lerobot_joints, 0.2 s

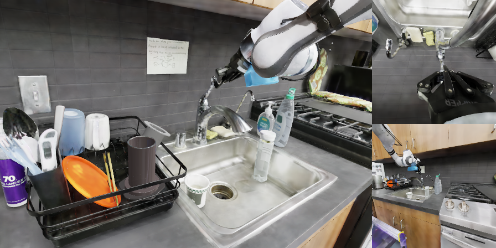R joints -1 1 4 -129 2 176 -2, 683 44 259, 71 5 -71, -7 100 0, 0. Camera 99 575 405, 76 -53 -37, -54 -83 9
{"j1.pos": -0.6, "j2.pos": 0.6, "j3.pos": 4.3, "j4.pos": -129.1, "j5.pos": 1.6, "j6.pos": 175.6, "j7.pos": -1.5, "grip.pos": 0}

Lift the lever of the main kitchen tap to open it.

{"j1.pos": -0.6, "j2.pos": 1.0, "j3.pos": 4.3, "j4.pos": -128.2, "j5.pos": 1.4, "j6.pos": 175.3, "j7.pos": -1.6, "grip.pos": 0}
